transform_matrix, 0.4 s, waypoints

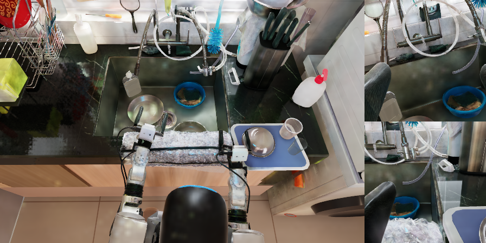R 368 -132 87, 98 10 17, 10 -99 4, 78. L 413 169 97, 98 -10 19, -6 -97 -23, 78. Camera -23 20 836, 49 5 -87, 12 -99 2
right matrix: -0.174 0.097 0.980 0.368 0.019 -0.995 0.102 -0.132 0.985 0.036 0.171 0.087; gripper: 0.078
left matrix: -0.208 -0.058 0.976 0.413 -0.211 -0.972 -0.103 0.169 0.955 -0.228 0.190 0.097; gripper: 0.078

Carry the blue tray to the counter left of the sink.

right matrix: -0.167 0.090 0.982 0.356 0.095 -0.990 0.107 -0.140 0.981 0.111 0.156 0.088
left matrix: -0.205 -0.052 0.977 0.403 -0.268 -0.957 -0.107 0.172 0.941 -0.284 0.182 0.099; gripper: 0.050
